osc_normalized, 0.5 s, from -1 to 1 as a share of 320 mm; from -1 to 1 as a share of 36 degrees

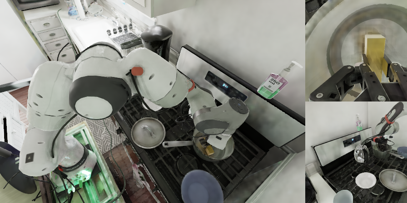R 573 -314 65, -1 0 -100, 94 -35 -1, 27. Camera 173 -386 793, 36 51 -78, 82 -57 0

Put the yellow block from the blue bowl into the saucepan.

[-0.001, 0.000, 0.001, 0.000, 0.000, 0.000, 1.00]
